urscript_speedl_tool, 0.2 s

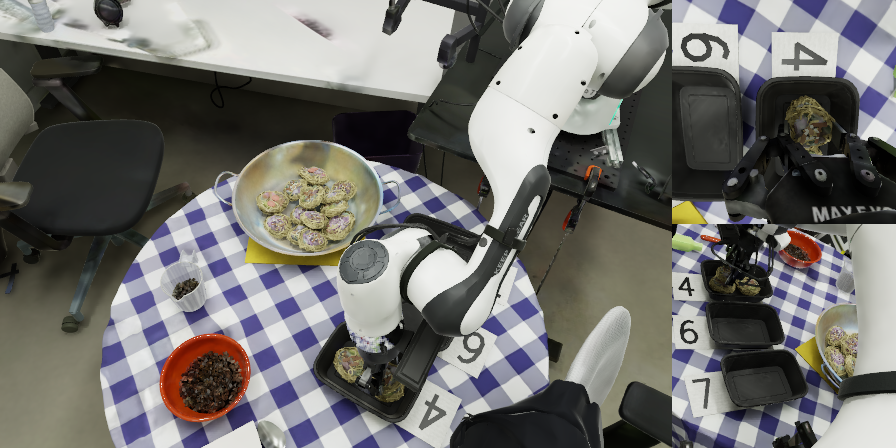R 88 905 330, 15 98 -11, -52 -1 -86, 56. Camera 958, 0 80 60, 100 0 0

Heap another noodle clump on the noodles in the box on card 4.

speedl(in_tool([-0.010, -0.003, 0.026, 0.00, 0.01, -0.02]), a=5)
rq_move(205)
